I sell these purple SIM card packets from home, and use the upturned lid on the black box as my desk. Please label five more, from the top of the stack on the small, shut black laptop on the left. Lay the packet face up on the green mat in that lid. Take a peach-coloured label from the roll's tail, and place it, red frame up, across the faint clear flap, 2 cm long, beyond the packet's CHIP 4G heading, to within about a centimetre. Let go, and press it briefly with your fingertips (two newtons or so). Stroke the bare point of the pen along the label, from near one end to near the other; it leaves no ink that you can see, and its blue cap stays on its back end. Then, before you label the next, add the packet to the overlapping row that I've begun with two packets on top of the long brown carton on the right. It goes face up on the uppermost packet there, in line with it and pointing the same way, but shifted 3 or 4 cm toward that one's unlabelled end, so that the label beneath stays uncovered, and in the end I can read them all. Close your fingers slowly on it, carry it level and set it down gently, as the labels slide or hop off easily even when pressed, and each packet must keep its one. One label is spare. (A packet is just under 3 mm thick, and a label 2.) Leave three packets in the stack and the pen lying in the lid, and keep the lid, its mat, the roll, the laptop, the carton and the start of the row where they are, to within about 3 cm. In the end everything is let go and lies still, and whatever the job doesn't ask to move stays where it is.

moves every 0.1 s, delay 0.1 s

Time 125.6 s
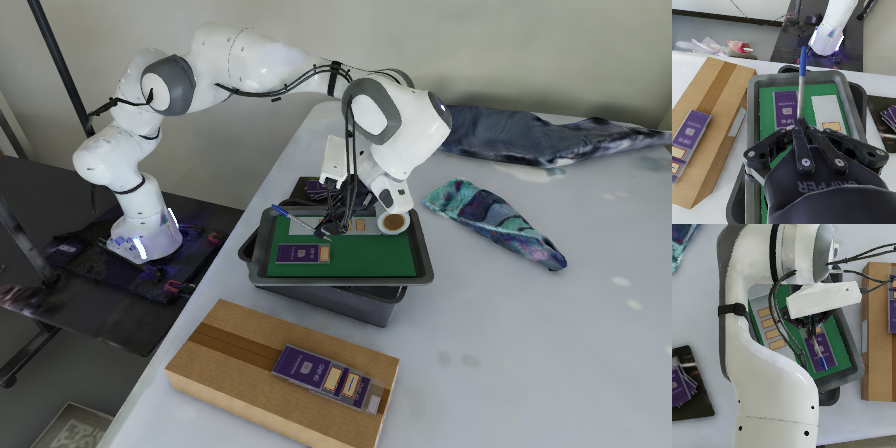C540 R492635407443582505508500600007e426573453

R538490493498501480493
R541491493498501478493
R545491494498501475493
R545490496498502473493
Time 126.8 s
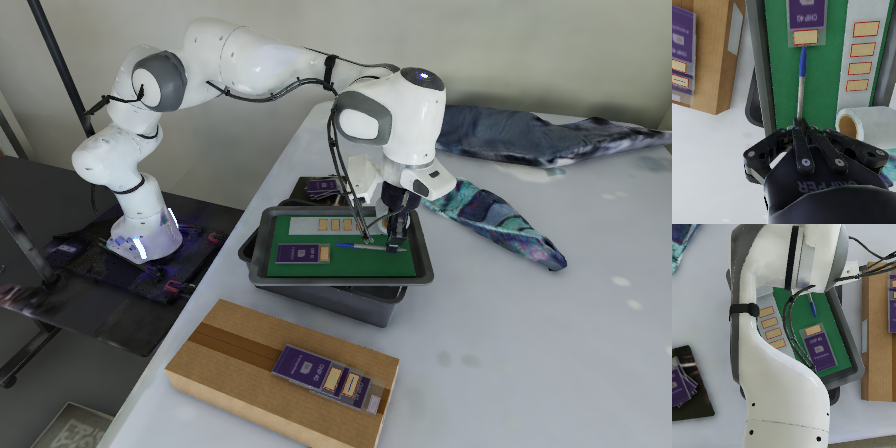C540 R529639398496600499507502600007e423570452

R502505507501502496493
R501504508502501497493
R501502508502501497493
R501500508501501497493
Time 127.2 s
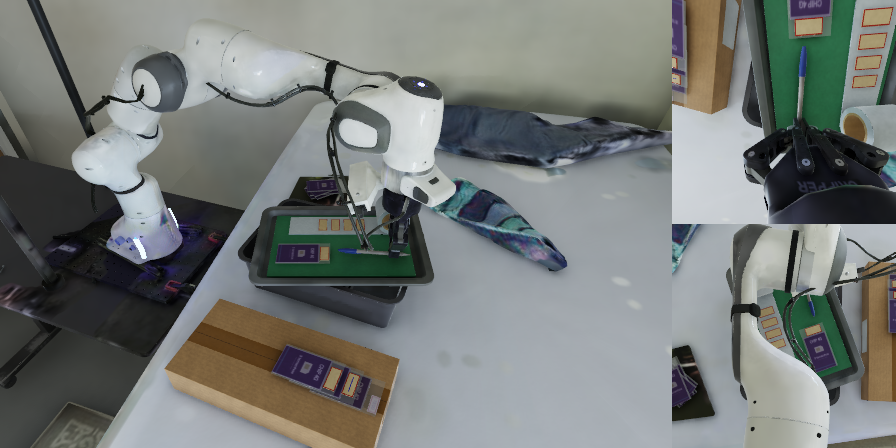C540 R530642398497600499507501600007e423570452

R501499507501501497493
R501498508501501497493
R501496508501501497493
R502496508501501497493
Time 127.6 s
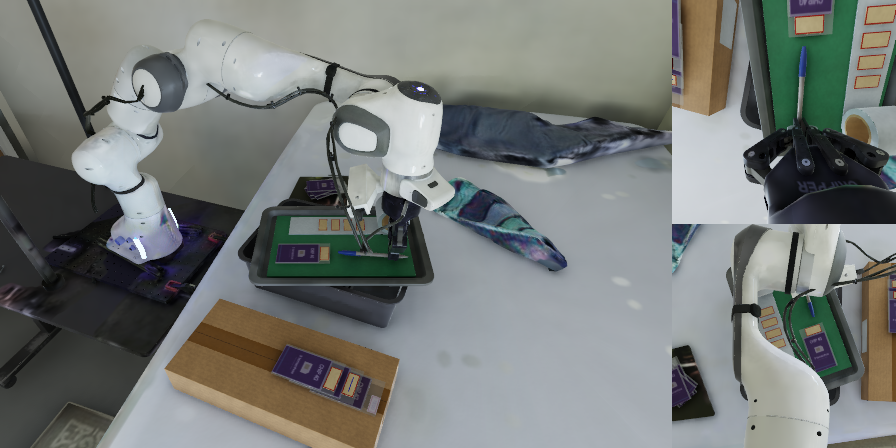C540 R530644398497600499508501600007e423570452

R502495507501501497493
R502495507501501497493
R502495507501501497493
R502496507501501497493
R500496507501501497493
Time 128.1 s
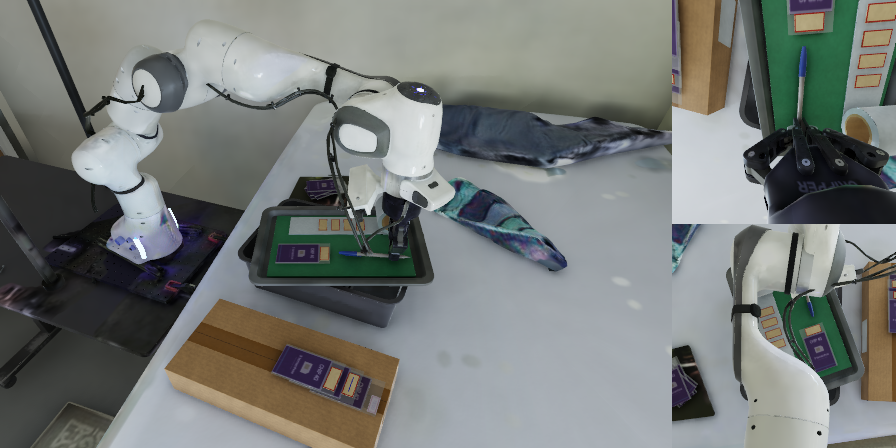C540 R531644399498600499507501600007e423570452

R498496506
R496497504
R496500503
R496503501
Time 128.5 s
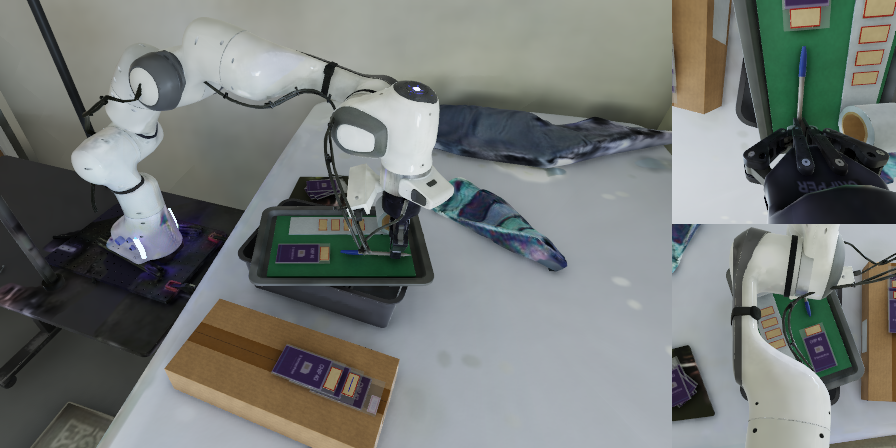C540 R531644400500600500508500600007e422568452

R497506501
R498506501
R498505501
R499504500
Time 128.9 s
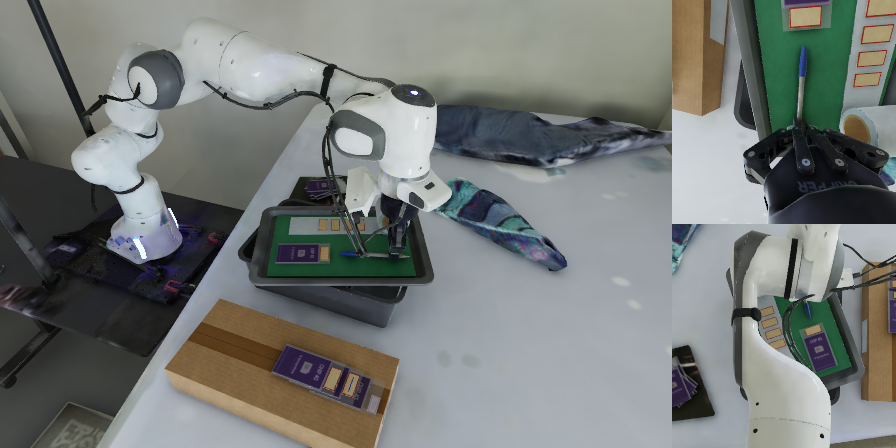C540 R531646400500600500508500600007e422568453

R499503500
R499502500
R499502500
R499502500
R499502500
R499502500
R499502500
R499502500
R499502500
R499502500
R499502500
R499501500500500501525
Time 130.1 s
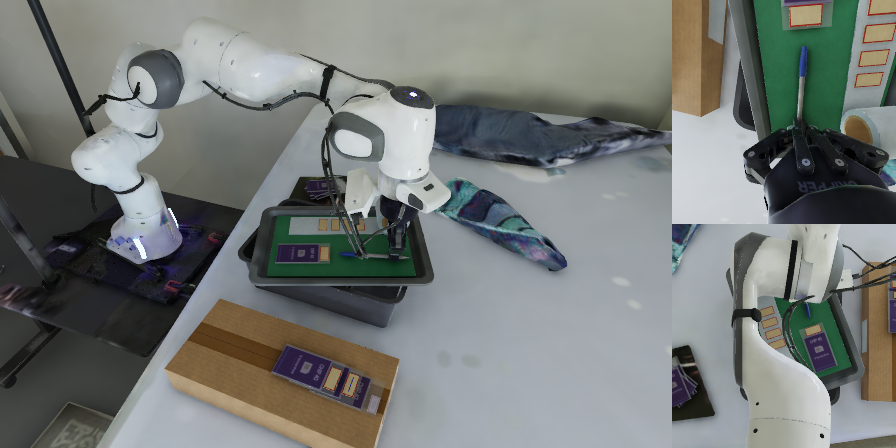C540 R531646400500600500508500600007e422568453

R500500500500500501525
R500494500500500501524
R500488499500500501515
R500478499499500501506
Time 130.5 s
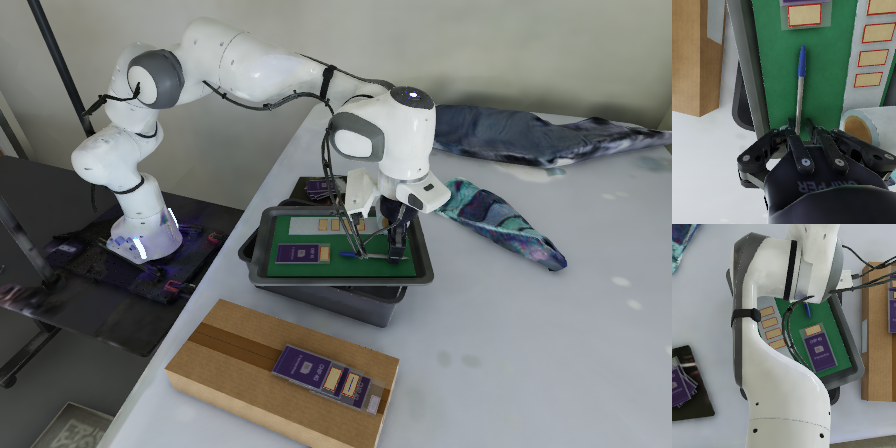C540 R531646401500600500508500600029e422568453

R500469499
R485468500
R471471500500499501500
R457477501500498502500
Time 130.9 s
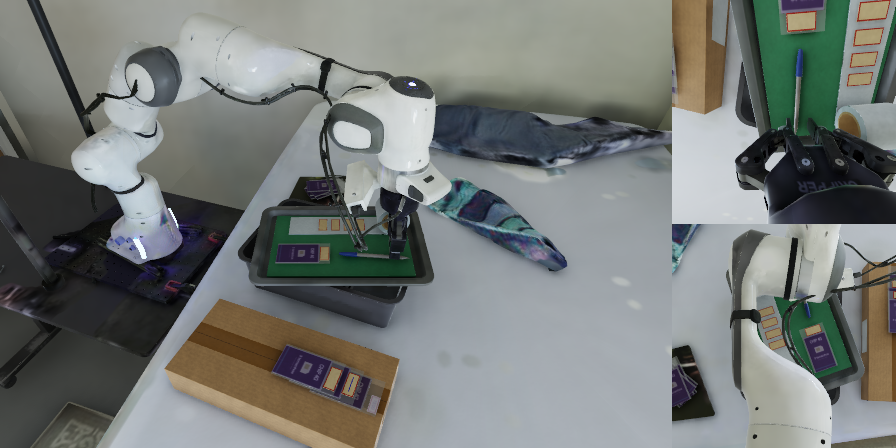C540 R530641401501600500509499600032e420566453

R446482501499497502500
R442485501498495502500
R455489499498495501500
R455491500498495500536
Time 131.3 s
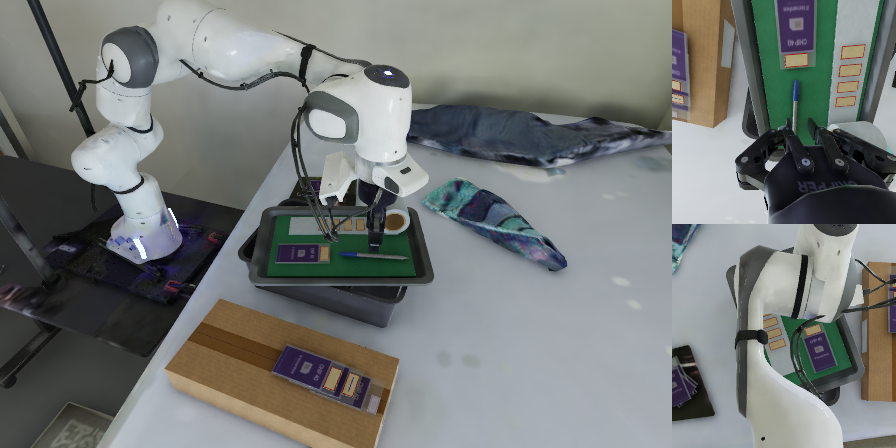C540 R518638402500600502509498600032e411557455

R454493499497494500536
R448495498497494500533
R459494497497494500524
R457495497497495500515
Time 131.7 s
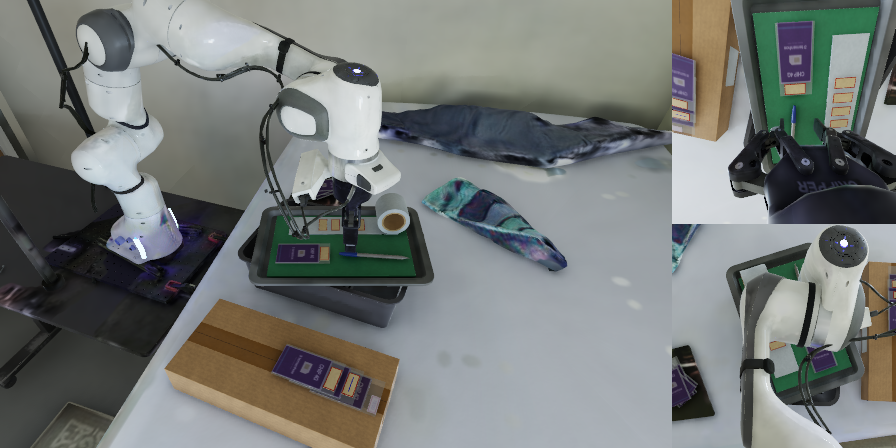C540 R506638403500600502507498600058e401550458

R456497497497494500506
R451500497497494500500
R462499496497495499500
R462499496497495499500
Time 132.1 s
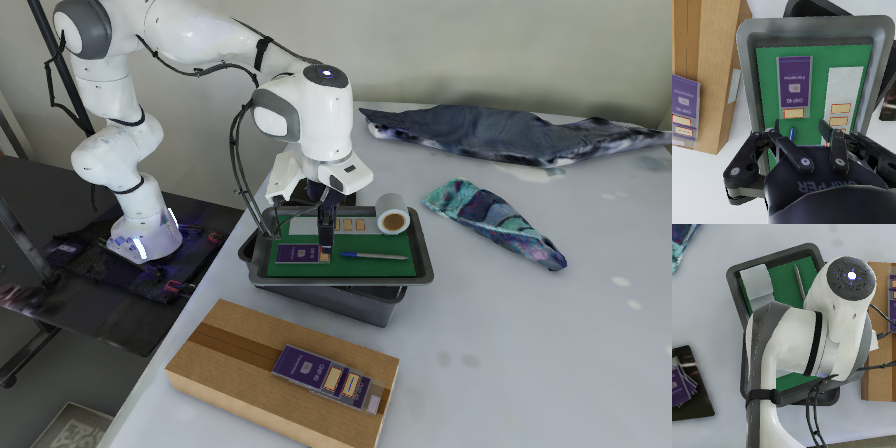C540 R494639404499600502504498600068e392546461

R465499495497496499500
R468500494497496499500
R477502493497496499500
R487504492497496499500
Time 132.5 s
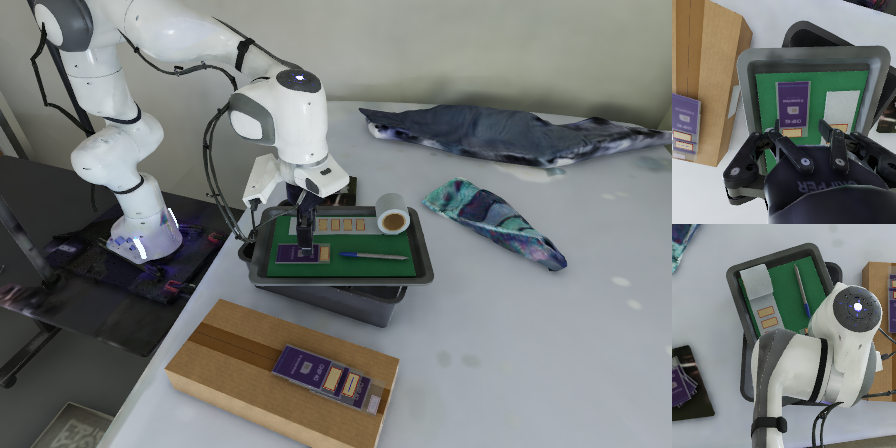C540 R485641405500600502503498600068e385543463

R494505492497496500500
R498504491497497500500
R500502490497497500500
R501500489497497500500
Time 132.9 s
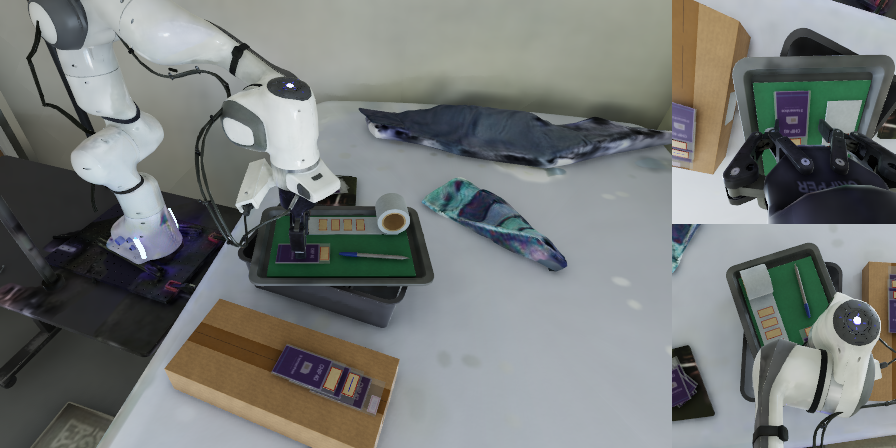C540 R482645406500600502503498600068e383542463

R502498489497497500500
R502497488497497500500
R503496488497497500500
R503496488497497500500
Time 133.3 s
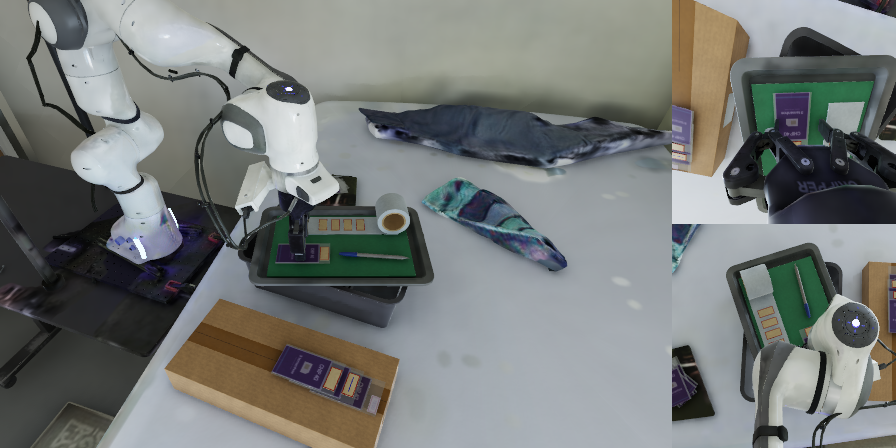C540 R482646406500600502503498600068e383542463

R503496488497497500500
R503496488497497500500
R503496488497497500500
R503496488497497500500
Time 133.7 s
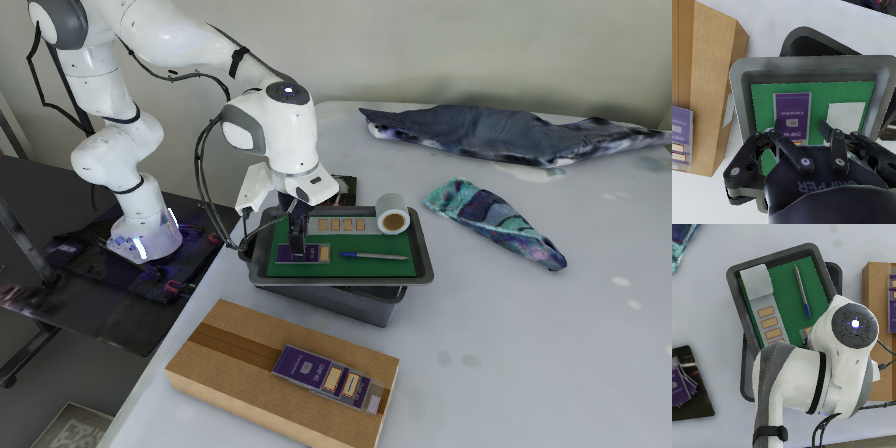C540 R482646406500600502503498600068e383542463

R503496489498497500500
R503497492
R503500494
R503503497
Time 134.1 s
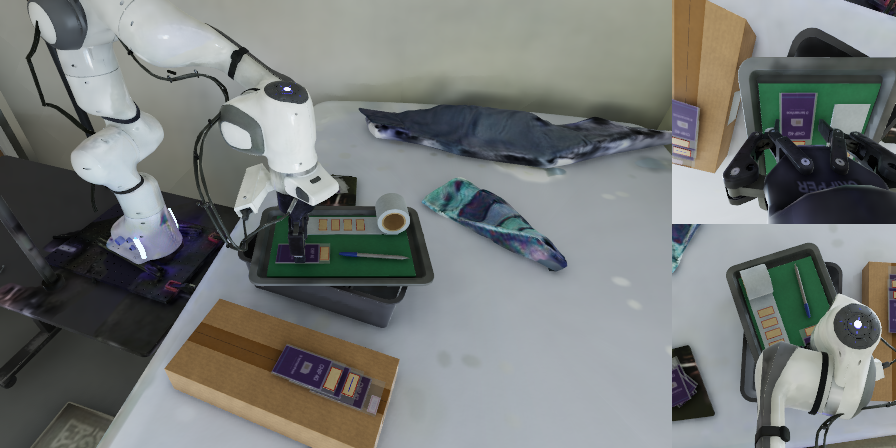C540 R482646404501600500501500600068e383542463

R503506499
R503508500
R503508500
R503508500
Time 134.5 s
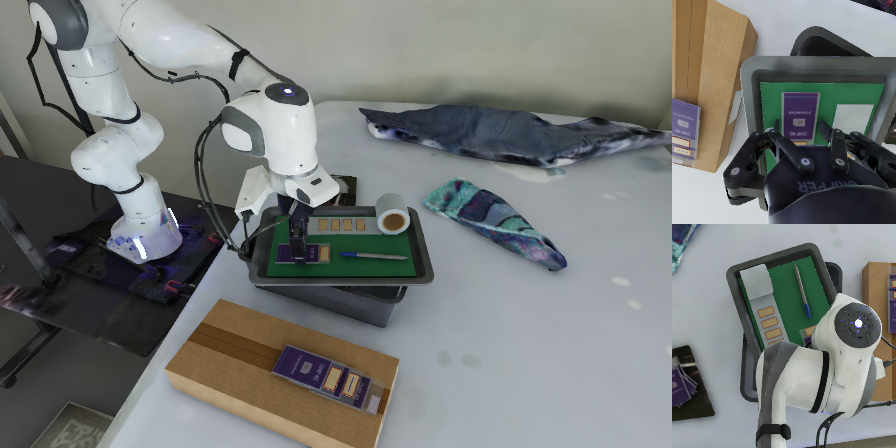C540 R482646403500600500500500600068e383542463

R502506501
R502504501
R501503501
R501502501
